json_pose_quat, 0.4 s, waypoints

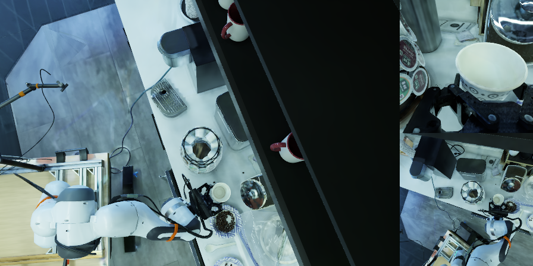R 682 29 80, 81 41 -42, 45 -89 -1, 81. Camera 582 3 1479, 2 22 -97, 100 -9 0
{"arm": {"position": [0.682, 0.029, 0.080], "rotation": [0.128, -0.820, -0.191, -0.524], "gripper": 0.081}}

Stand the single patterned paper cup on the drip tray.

{"arm": {"position": [0.639, 0.030, 0.157], "rotation": [0.131, -0.818, -0.203, -0.522]}}
